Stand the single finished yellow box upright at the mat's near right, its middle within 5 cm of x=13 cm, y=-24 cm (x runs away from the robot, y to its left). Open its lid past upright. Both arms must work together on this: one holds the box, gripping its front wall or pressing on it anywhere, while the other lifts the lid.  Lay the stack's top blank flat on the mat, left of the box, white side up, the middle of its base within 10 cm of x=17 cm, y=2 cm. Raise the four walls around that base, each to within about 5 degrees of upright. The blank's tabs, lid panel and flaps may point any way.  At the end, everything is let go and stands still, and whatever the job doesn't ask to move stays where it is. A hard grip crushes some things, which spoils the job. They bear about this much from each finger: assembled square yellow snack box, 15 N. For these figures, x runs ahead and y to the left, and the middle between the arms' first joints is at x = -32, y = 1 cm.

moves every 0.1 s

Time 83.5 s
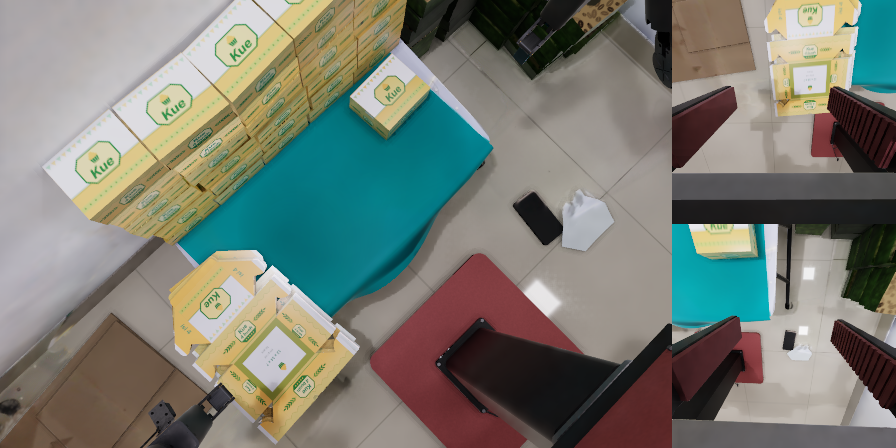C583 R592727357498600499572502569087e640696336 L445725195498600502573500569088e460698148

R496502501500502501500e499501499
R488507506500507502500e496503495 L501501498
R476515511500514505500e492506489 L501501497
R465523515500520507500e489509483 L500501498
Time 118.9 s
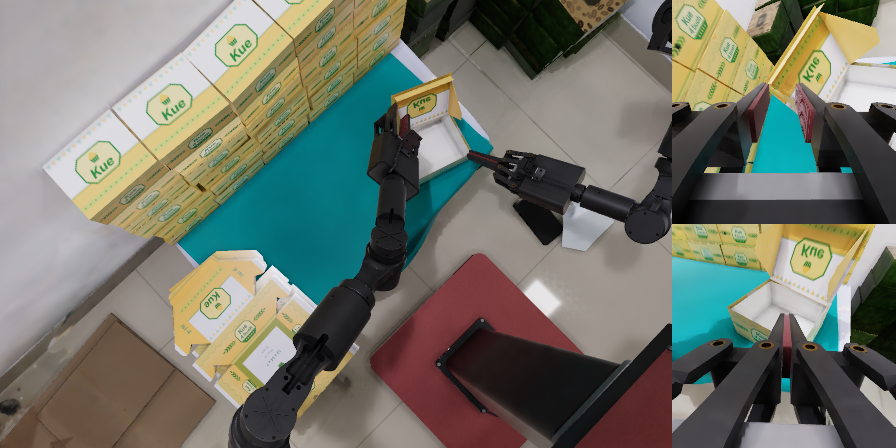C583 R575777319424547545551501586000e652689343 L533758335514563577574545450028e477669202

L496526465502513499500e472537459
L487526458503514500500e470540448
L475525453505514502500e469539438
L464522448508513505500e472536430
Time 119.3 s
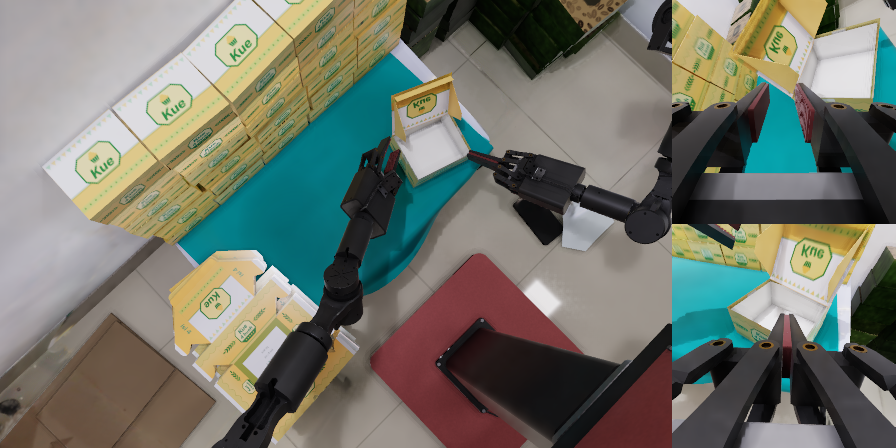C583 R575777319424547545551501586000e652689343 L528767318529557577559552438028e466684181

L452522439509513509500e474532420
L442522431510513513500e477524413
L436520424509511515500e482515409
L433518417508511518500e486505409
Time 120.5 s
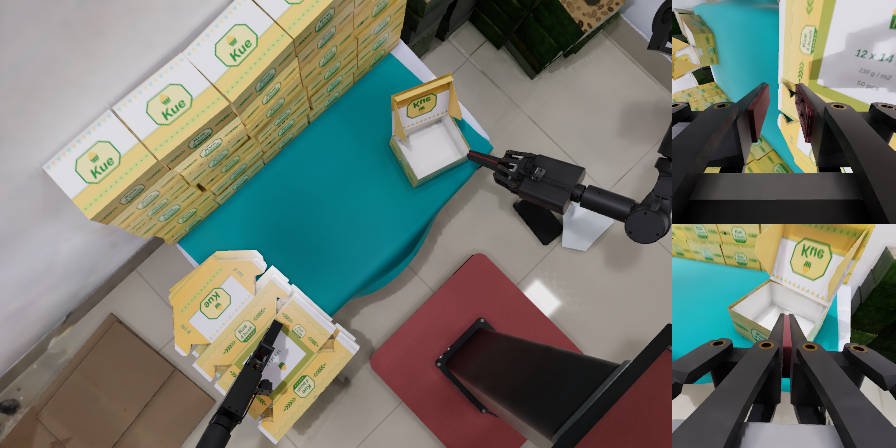C583 R575777319424547545551501586000e652689343 L468783223530566568457574447028e456678096

L489502470498505506500e501488485
L496501488499502502500e500495495
L499500498
hold
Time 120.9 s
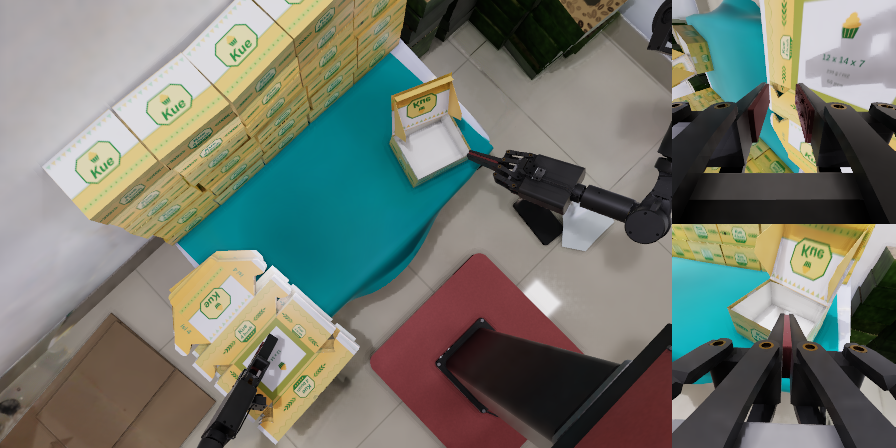C583 R575777319424547545551501586000e652689343 L466783217530568567453571448028e456676093

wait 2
L499506501
L499512503
L499514503
L499514504
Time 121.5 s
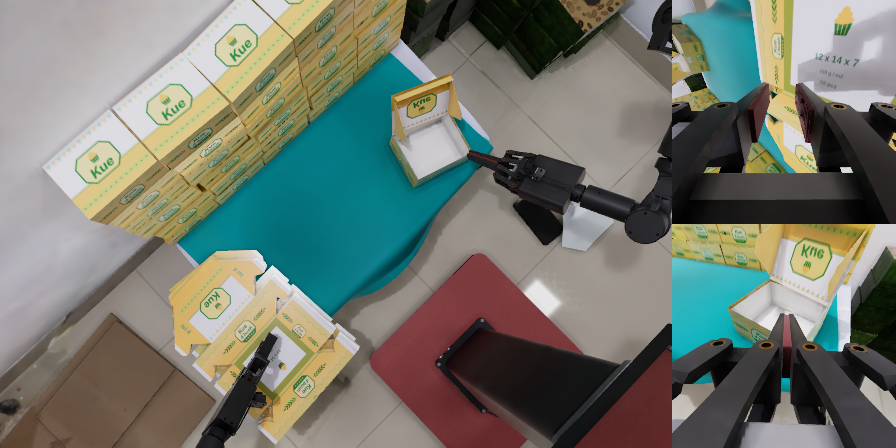C583 R575777319424547545551501586000e652689343 L465788218530569566453571448028e457678094

L499511503
L499511503
L499512503
L500510502
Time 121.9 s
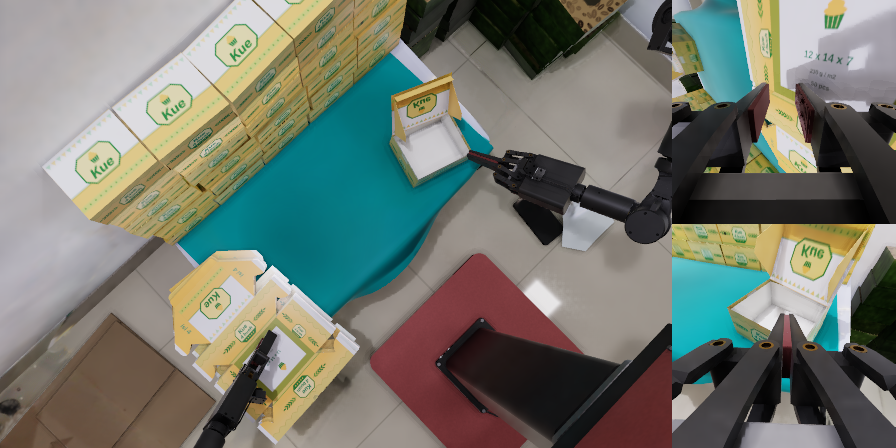C583 R575777319424547545551501586000e652689343 L464793219530569566453571448028e458682097

L501508501
L501507501
L501507501
L498505497
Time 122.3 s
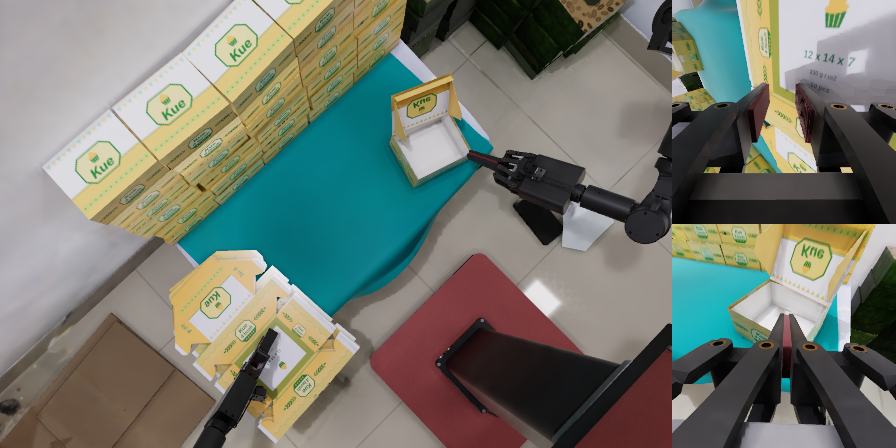C583 R575777319424547545551501586000e652689343 L465794220531568567454572448028e459684098

L495503494
L494502492
L493502492
L492502492
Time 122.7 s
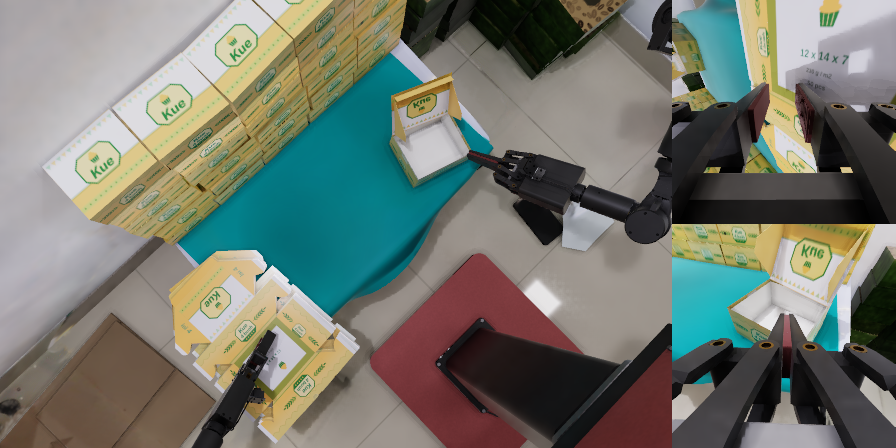C583 R575777319424547545551501586000e652689343 L463794218531567567454573449028e460684097

L492502491
L492502491
L493502491
L492499490
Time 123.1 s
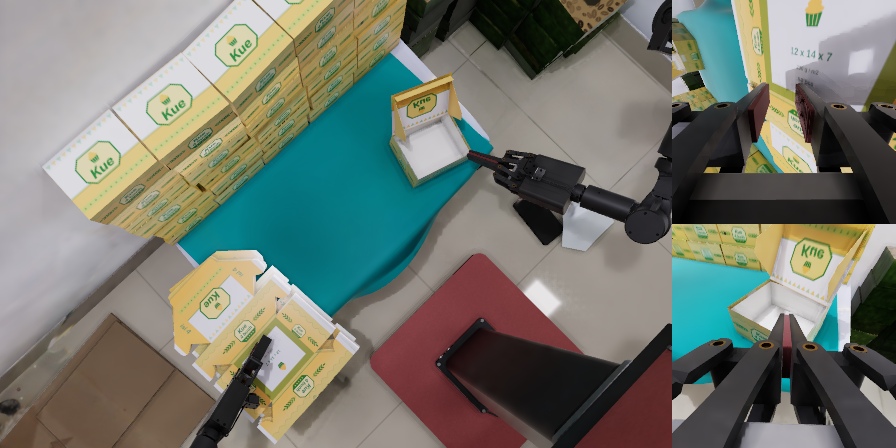C583 R575777319424547545551501586000e652689343 L461794216531567567454573449028e460683096

L491495490
L491493489
L492491490
L492491491
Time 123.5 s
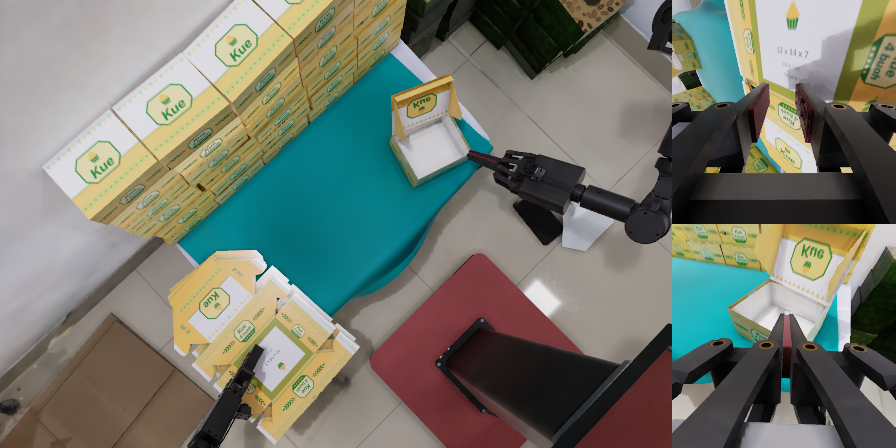C583 R575777319424547545551501586000e652689343 L457792211530568566453571448028e459680093

L493492492
L493496492
L491499490
L490500489
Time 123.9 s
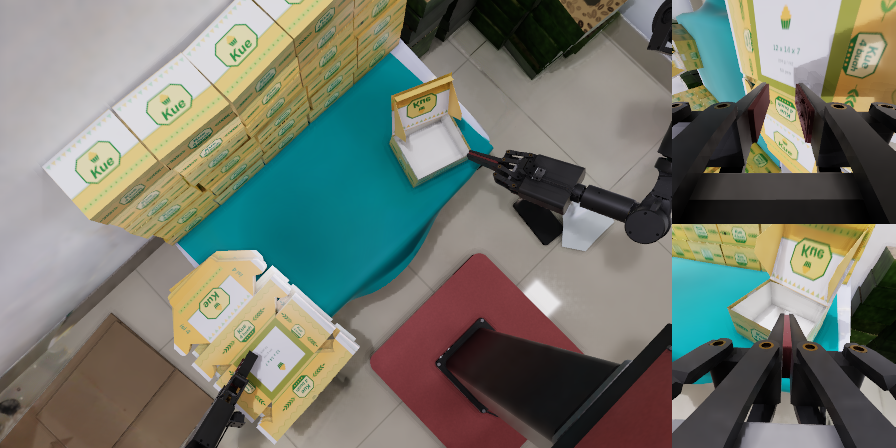C583 R575777319424547545551501586000e652689343 L454790207530568567453572448028e459679092

L490501489
L490501489
L490500489
L490500489
